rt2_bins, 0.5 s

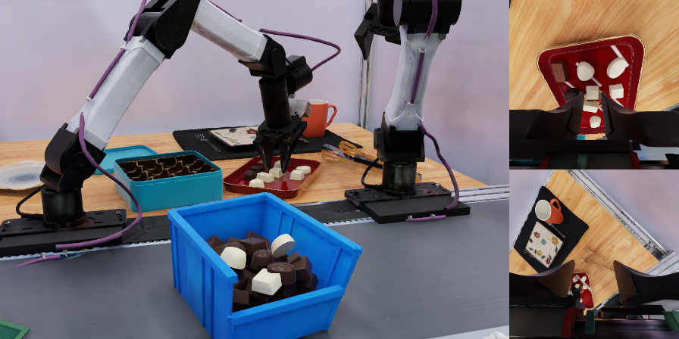R 266 -401 258, 56 -37 -74, -71 -67 -21, 84. L 223 -130 28, 26 -24 -94, -69 -72 -1, 36. Camera -860 203 354, 93 -24 -29, -25 -97 0

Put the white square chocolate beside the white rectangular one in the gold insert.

0 128 128 128 128 128 128 0 129 127 128 128 127 130 150
